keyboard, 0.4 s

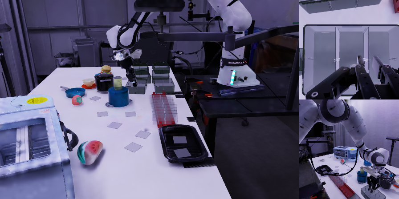R -87 486 1423, 36 93 -3, -8 0 -100, 22. Camera 534, 0 38 92, 100 0 0

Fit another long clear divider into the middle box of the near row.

> d24 r26 s39 q1 x1
